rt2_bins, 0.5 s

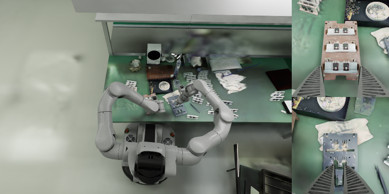R 541 -230 63, 16 9 -98, 40 -92 -2, 21. L 462 -10 60, 37 10 -92, 27 -96 0, 99. Camera -188 24 1378, 51 2 -86, 8 -100 2

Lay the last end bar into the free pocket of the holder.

0 128 128 128 128 128 128 211 132 129 132 143 76 124 69
